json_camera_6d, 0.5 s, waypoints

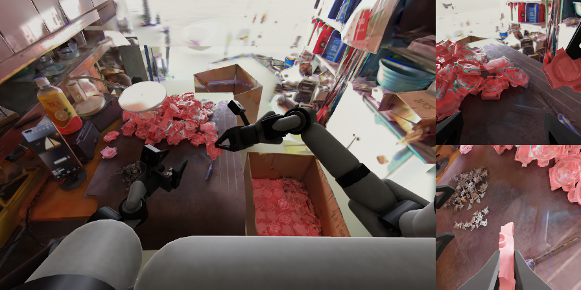R 4 -2 611, -82 24 53, 52 -11 85, 11. L -128 38 592, 50 -56 66, 86 43 -29, 68. Base. Camera 928, 1 -69 -72
{"right": {"position": [0.004, -0.002, 0.611], "rotation": [-0.261, -0.965, 0.034, 0.517, -0.110, 0.849], "gripper": 0.011}, "left": {"position": [-0.128, 0.038, 0.592], "rotation": [0.119, -0.710, -0.694, 0.856, 0.427, -0.290], "gripper": 0.068}, "base": [0.000, 0.000, 0.000]}

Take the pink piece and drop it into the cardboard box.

{"right": {"position": [0.160, -0.001, 0.641], "rotation": [-0.274, -0.959, 0.074, 0.784, -0.178, 0.594], "gripper": 0.000}, "left": {"position": [-0.230, 0.031, 0.616], "rotation": [-0.019, -0.934, -0.357, 0.996, 0.014, -0.090], "gripper": 0.070}, "base": [0.000, 0.000, -0.001]}
